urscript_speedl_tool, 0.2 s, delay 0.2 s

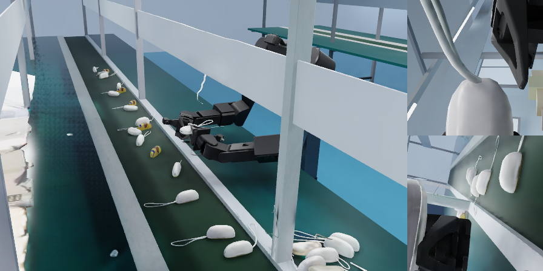R -92 665 1852, 1 8 -100, -25 96 8, 52. L -50 622 1779, -49 -22 84, -20 97 14, 29. Camera 808, 0 34 94, 100 0 0

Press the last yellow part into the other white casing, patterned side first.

speedl(in_tool([0.032, 0.069, -0.082, -0.30, -0.09, -0.59]), a=5) # right
rq_move(117) # right
speedl(in_tool([-0.017, -0.026, 0.031, 0.30, -0.24, 0.09]), a=5) # left
rq_move(213) # left
